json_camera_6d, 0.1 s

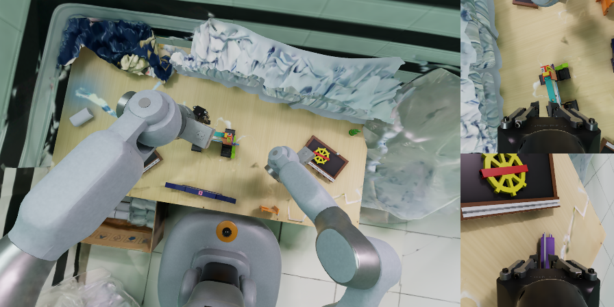R 318 144 957, 51 41 76, 49 59 -64, 18. L -68 -81 696, 22 -6 97, -41 90 15, 17. Camera 987, -1 -6 -100
{"right": {"position": [0.318, 0.144, 0.957], "rotation": [0.708, -0.699, -0.101, 0.490, 0.590, -0.642], "gripper": 0.018}, "left": {"position": [-0.068, -0.081, 0.696], "rotation": [0.883, 0.436, -0.172, -0.414, 0.898, 0.153], "gripper": 0.017}}

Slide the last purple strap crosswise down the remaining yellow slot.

{"right": {"position": [0.320, 0.146, 0.959], "rotation": [0.709, -0.698, -0.102, 0.489, 0.590, -0.643], "gripper": 0.000}, "left": {"position": [-0.068, -0.081, 0.696], "rotation": [0.883, 0.436, -0.172, -0.413, 0.898, 0.153], "gripper": 0.017}}
